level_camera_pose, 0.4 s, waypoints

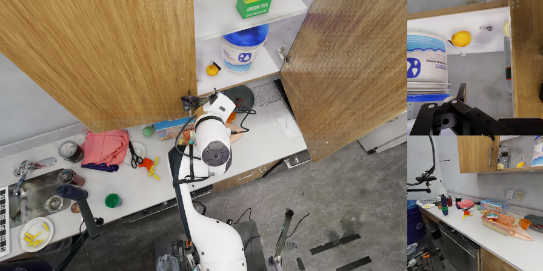R -7 670 463, -11 48 87, -99 1 -12, 89. Camera 1356, 0 92 39, 100 0 0
R498668366489548587401501488089

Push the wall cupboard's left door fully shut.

R497667376487547587401500486089
